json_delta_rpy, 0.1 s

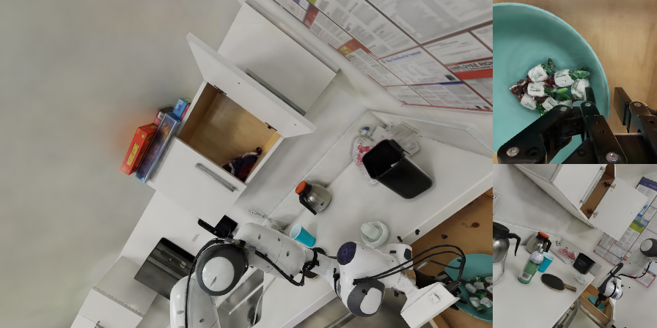R 445 -305 -113, 9 -18 -98, -44 88 -20, 25. Camera 106 -659 637, 66 74 -9, 38 -43 -82

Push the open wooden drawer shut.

{"arm": {"position": {"x": 2.0, "y": -0.9, "z": 0.1}, "rotation": {"roll": -0.4, "pitch": -0.4, "yaw": 0.0}, "grip": 0.34}}
